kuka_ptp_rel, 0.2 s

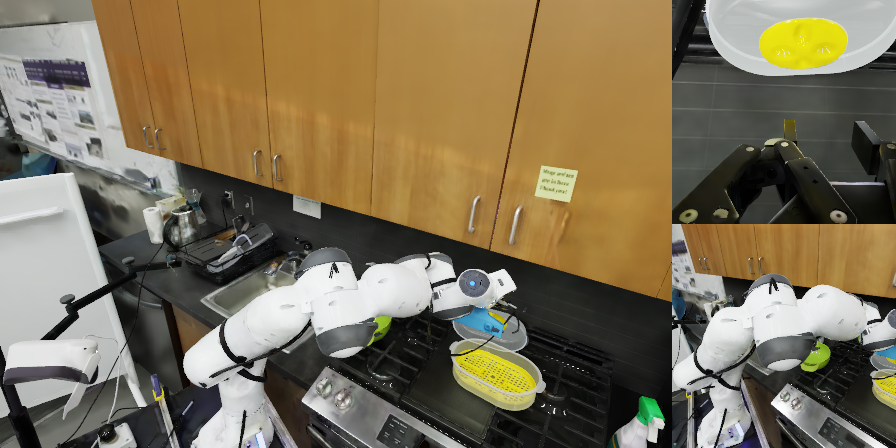R joints 108 -44 -118 -106 0 169 -53, 760 -197 413, 74 26 -62, -34 94 0, 47. Camera -210 -722 1145, 52 74 -42, 82 -58 0

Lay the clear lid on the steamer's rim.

PTP_REL {A1 3.64, A2 -1.56, A3 -2.76, A4 4.20, A5 -0.96, A6 -2.61, A7 0.15}
GRIP(45.9)
